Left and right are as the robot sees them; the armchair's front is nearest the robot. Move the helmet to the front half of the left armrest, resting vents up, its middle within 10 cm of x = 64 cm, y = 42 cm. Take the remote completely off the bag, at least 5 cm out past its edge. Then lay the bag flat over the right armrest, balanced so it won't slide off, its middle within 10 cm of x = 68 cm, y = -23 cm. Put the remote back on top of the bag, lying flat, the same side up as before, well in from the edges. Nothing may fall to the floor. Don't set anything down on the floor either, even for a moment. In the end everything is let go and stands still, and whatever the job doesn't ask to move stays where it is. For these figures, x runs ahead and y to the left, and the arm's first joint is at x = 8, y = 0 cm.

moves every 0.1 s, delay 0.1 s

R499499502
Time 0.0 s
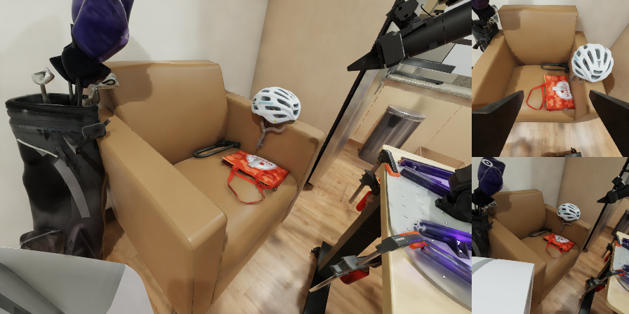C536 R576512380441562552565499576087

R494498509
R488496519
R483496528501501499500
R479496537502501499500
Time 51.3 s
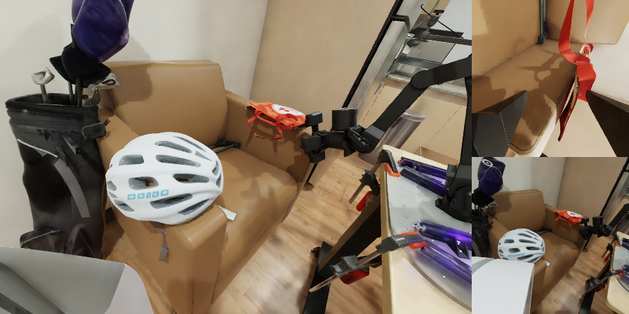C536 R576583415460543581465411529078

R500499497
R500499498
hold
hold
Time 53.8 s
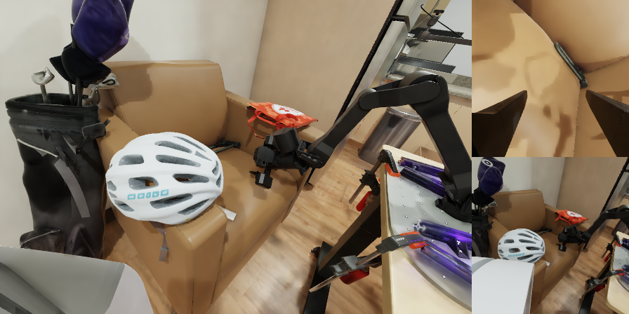C536 R529607390445560558519441579078

R467526462483508509500
R469524461483507509500
R472523462485507508500
R476523462486507507500
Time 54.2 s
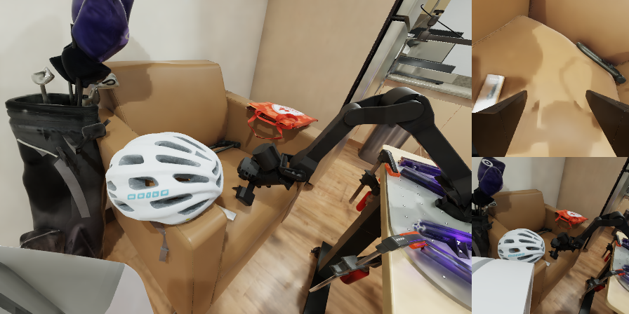C536 R517616376444565551533461586078

R479521464487508506500
R483519467488507505500
R486516470490506504500
R489514475491505503500
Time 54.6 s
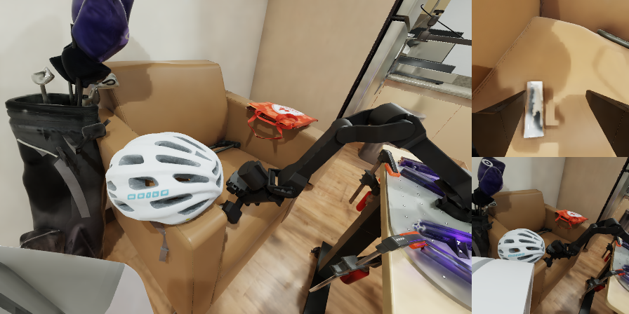C536 R509625362443569544544481588078

R491511480493504503500
R494508485495503502500
R497505491497502501500
R499502497
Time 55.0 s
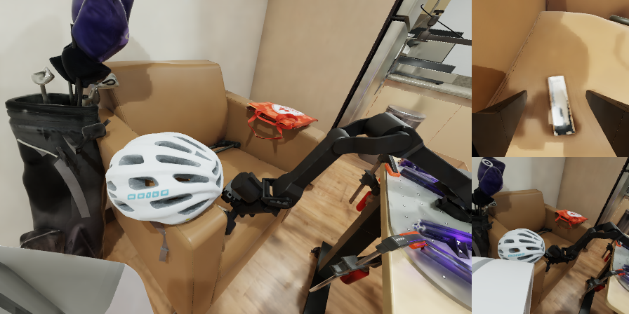C536 R505630353443571540550491586078

hold
hold
hold
hold
R500503502501497500472
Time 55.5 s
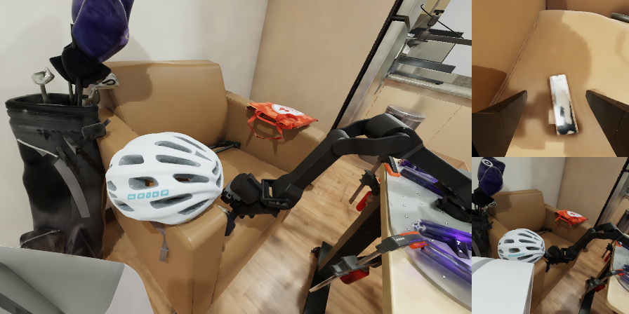C536 R505630352443572540551492586078

R502506504501495499472
R502506503500496499486
R502505503500497499508
R502505503500496500500
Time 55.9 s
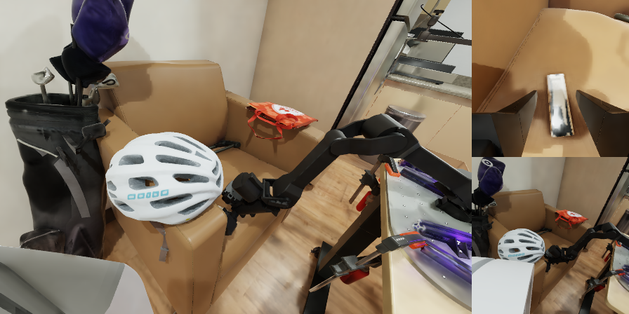C536 R506632354442572538547491588051

R502504503500496500500
R503505503500497499500
R502504502
R501504500500498500500
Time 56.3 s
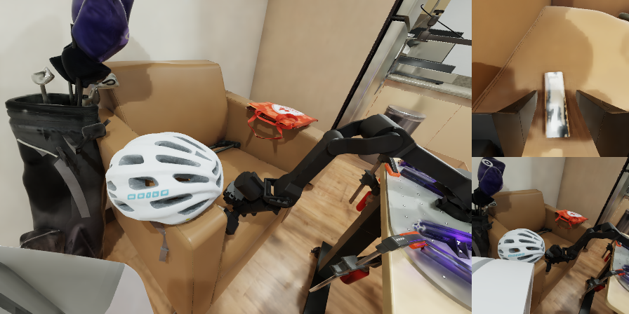C536 R507634355440572535543491590051

R501504501
R500505501500498500500
R501505502
R500503501
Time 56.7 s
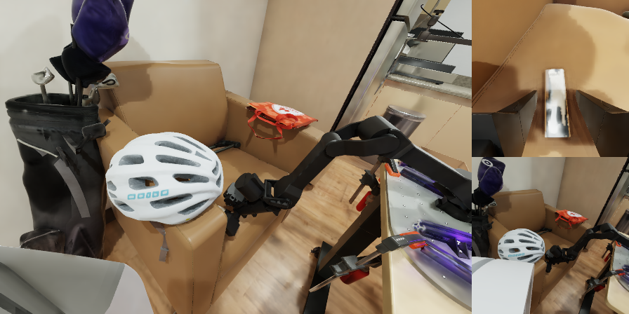C536 R507636355440572534541491591051

R500504500
R500504500
R500505500
R500504500
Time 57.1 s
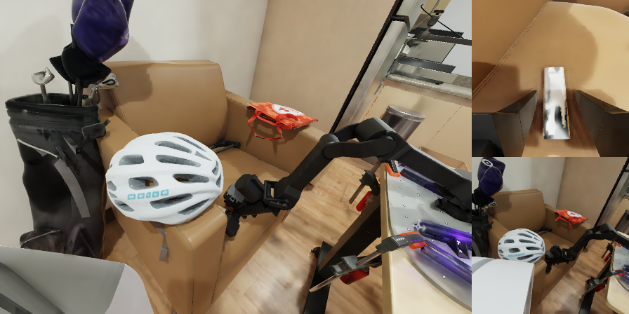C536 R507637355440572534540491591051

R500503500
R499501500500500500467
R499500501501500500467
R501501500500500499482
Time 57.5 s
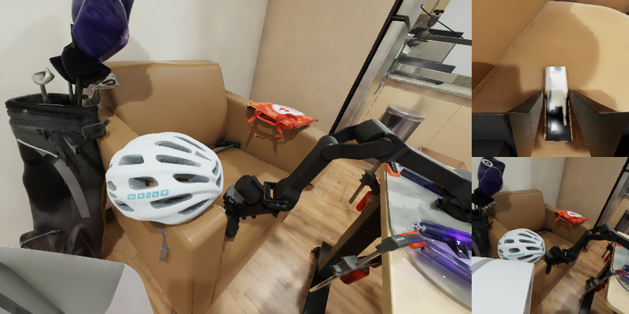C536 R507638355439572534540491591031

R501500501500500500493
R500500501500500500493
R500500500500500500493
hold
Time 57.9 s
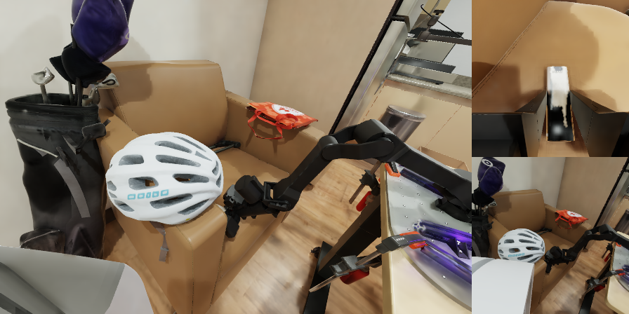C536 R507638355439572534540491591026

hold
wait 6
R503479504
R506458508
R510447519500502500490
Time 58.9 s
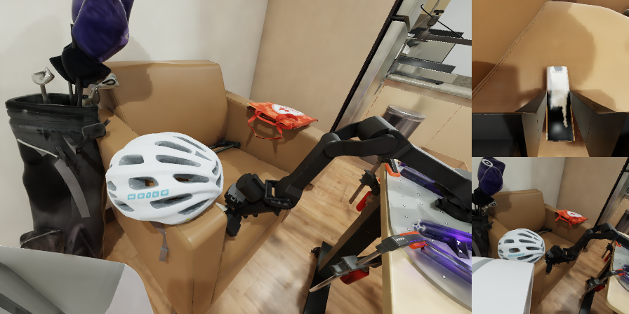C536 R508634356440572534540491591026

R513448526500504500490
R516452531500505500490
R516453532500506501490
R516454532500505501490
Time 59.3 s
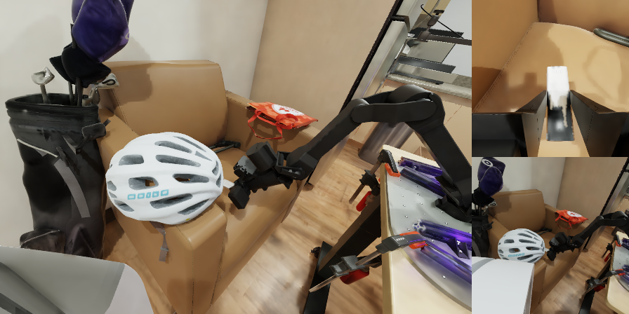C536 R513613367442572537546491588026

R516454532500505500490
R517455532499505500490
R516454532499506500490
R516455532500505500490
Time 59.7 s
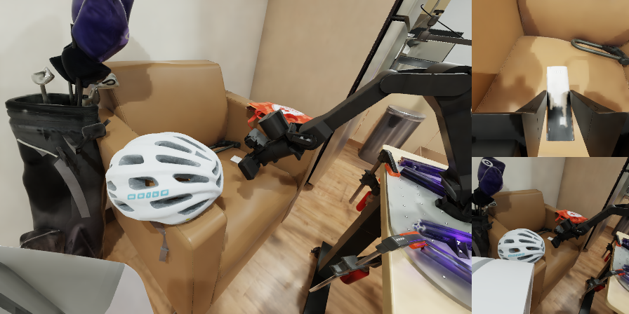C536 R519595379445572541552492585026

R516454532500505500490
R516453532500505501490
R516453531499505501490
R516453532500505501490
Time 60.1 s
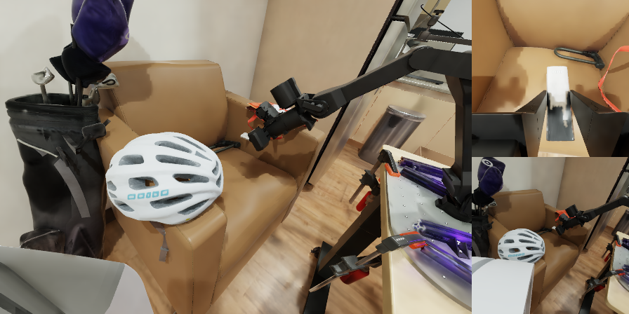C536 R525577393448573545558492581026

R516453532500506500490
R510472519500504500490
R503489506
hold
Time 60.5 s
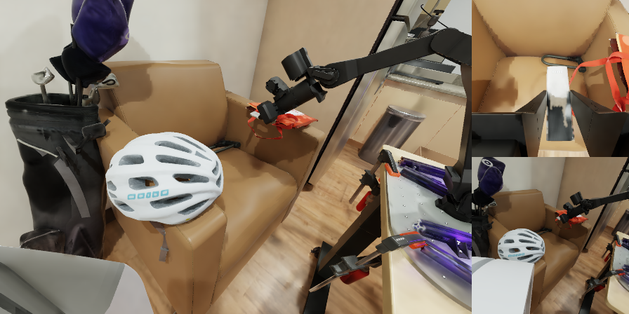C536 R531563403451573548564493577026

hold
hold
hold
R502500509
R509501534500503500490
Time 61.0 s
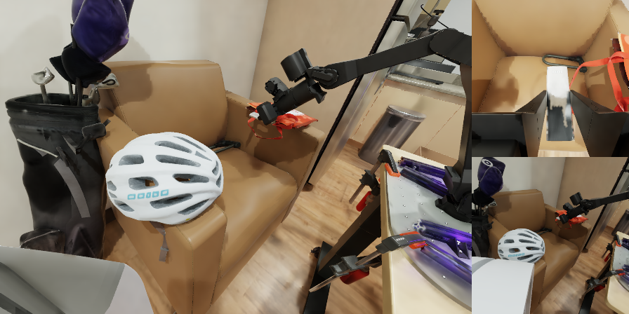C536 R530564403450573548563493577026

R522504565499506499490
R537505589499509500490
R553507600499510500490
R564508599500510501490
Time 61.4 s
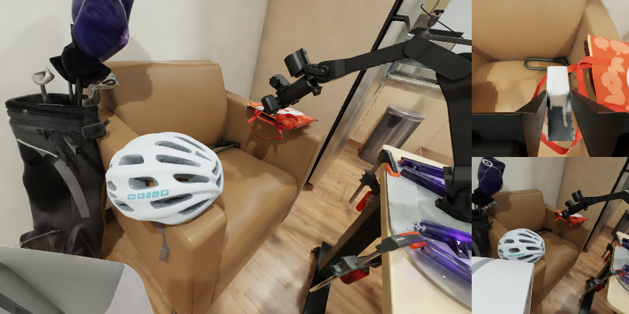C536 R541565430455573551570494571026

R569510587500509500490
R562509567500507500490
R540507539500504500490
R515502515
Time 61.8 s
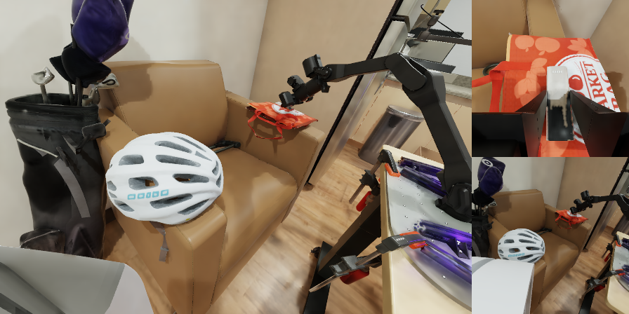C536 R564569460461574556578494562026

R501501502
R498500499
hold
hold
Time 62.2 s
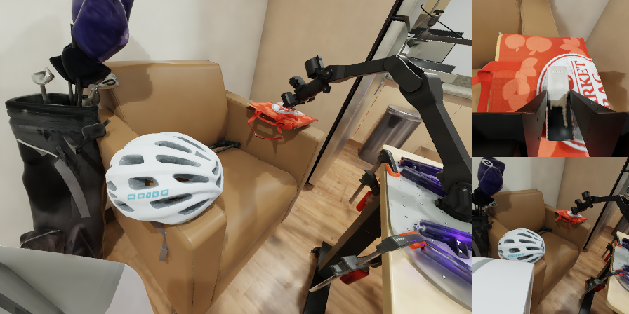C536 R568570464461573556578494562026

hold
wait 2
R499501500
R499503499
R499504498
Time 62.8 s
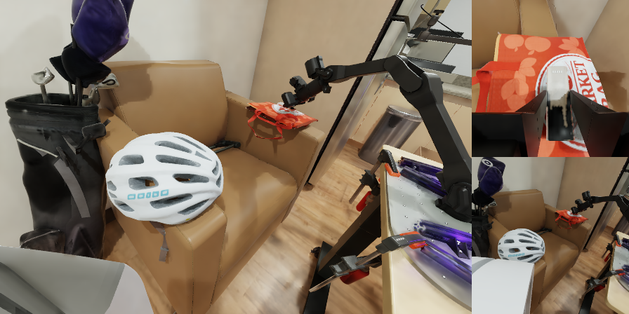C536 R568570464461573556579494562026

R500506499499500499490
R500504499
R499503500
R499505499500499499490
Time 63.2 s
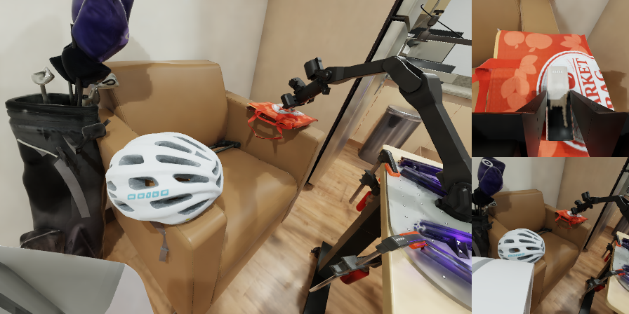C536 R568572463461574555578495562026

R500504500
R500506499
R500506499500500499490
R500506499
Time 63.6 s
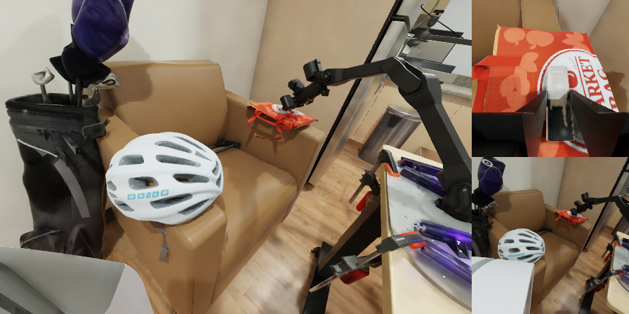C536 R567574463462574555578494563026

R500505499499500499490
R499505499
R500505499500500498490
R499504499
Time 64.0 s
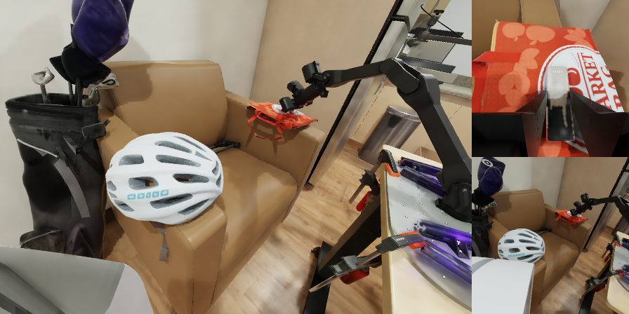C536 R567575462463575555578493563026

R500504499
R499504499
R500505499
R500500500
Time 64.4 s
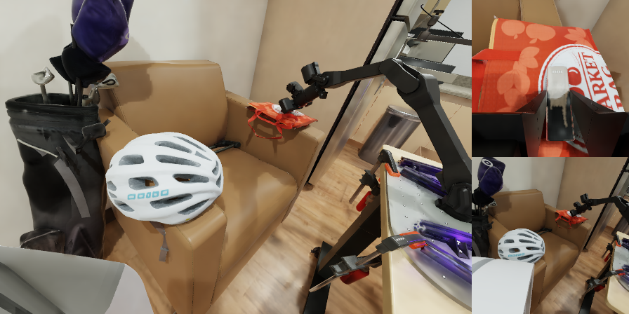C536 R567576462463575556578492562026

R500500500
hold
hold
hold
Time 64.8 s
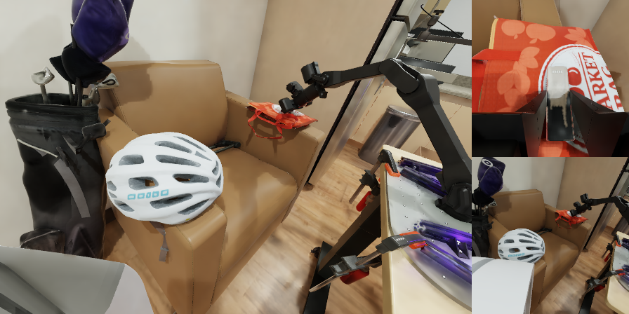C536 R567576462464575555578492562026

R500501500500500500523
R500500500500500500523
R500500499500500500516
hold
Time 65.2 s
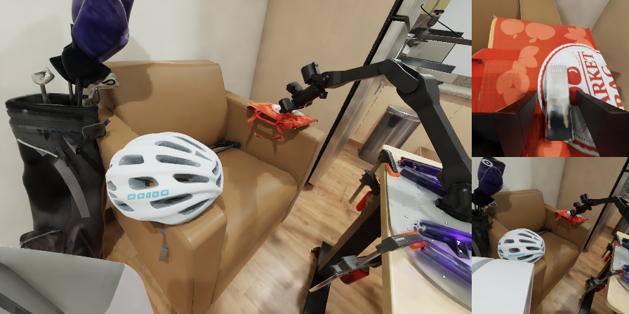C536 R567576462464575555578492562050

R501489498
R503479498
R507468490500500500511
R511462483501500500511
